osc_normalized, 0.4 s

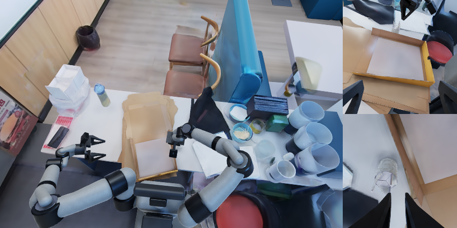R 332 -44 137, 11 1 -99, 7 100 2, 16. L 226 338 228, 26 -91 -33, -91 -35 24, 90. Camera -101 -42 1186, 51 3 -86, 9 -100 1

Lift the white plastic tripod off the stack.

[0.109, -0.096, 0.034, 0.003, 0.094, -0.310, 0.65, 0.000, 0.000, 0.000, 0.000, 0.000, 0.000, -0.99]
